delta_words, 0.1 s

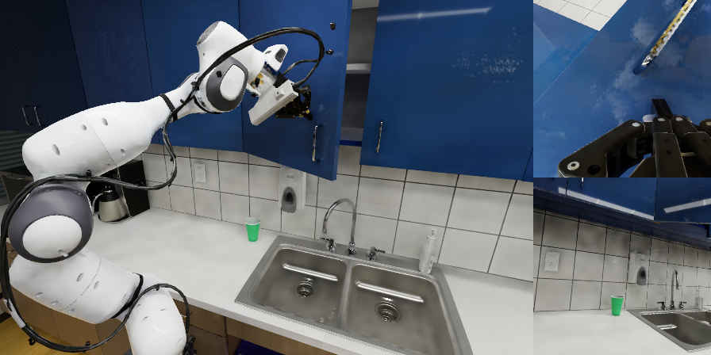R 120 78 776, 71 54 45, -70 57 43, 0. Camera 824, 0 32 95, 100 0 0

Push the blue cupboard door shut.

R right 33 up 16 away 27 tipaway 3 ccw 1 tipleft 1
